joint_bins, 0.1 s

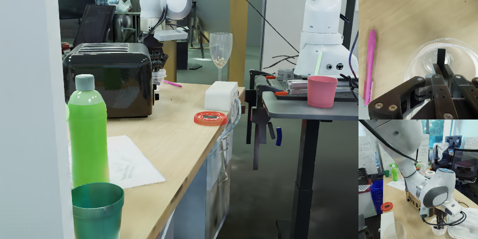R joints -16 35 8 -121 -12 156 40, 562 -61 44, 0 0 -100, 64 77 0, 10. Camera 355 1415 344, 7 -95 -29, -100 -8 0

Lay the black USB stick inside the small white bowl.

128 128 128 128 128 128 128 7
